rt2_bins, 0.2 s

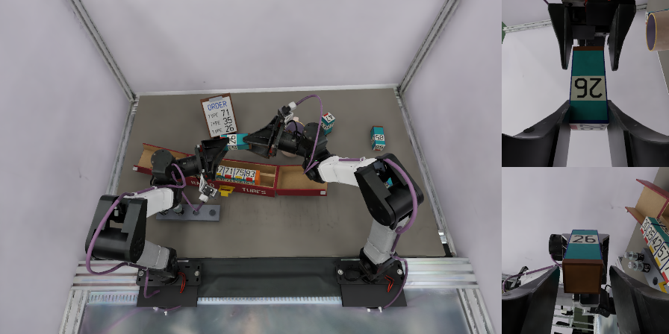R 334 51 241, 32 94 8, 20 2 -98, 56. L 323 115 240, 23 -97 5, 19 -1 -98, 36. Camera -157 10 965, 49 4 -87, 0 -100 -5

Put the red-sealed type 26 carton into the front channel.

0 126 107 126 127 129 129 99 129 132 126 125 147 133 189
